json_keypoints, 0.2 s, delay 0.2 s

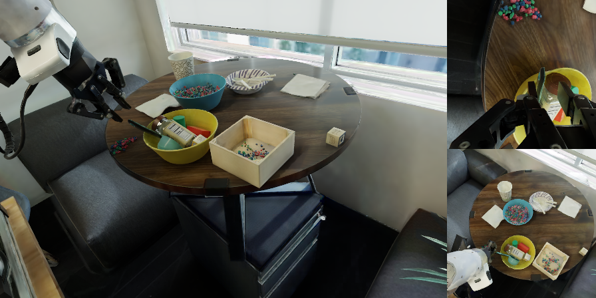R 396 -48 138, 38 11 -92, 88 26 40, 31. Camera 230 -574 386, 51 61 -61, 71 -70 -12
{"arm": {"points": [350.6, -61.5, 248.5, 374.0, -54.6, 128.3, 418.5, -41.3, 148.4]}}

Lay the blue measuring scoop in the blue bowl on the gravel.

{"arm": {"points": [361.9, -55.7, 224.3, 384.8, -48.1, 104.1, 429.3, -34.5, 124.1]}}
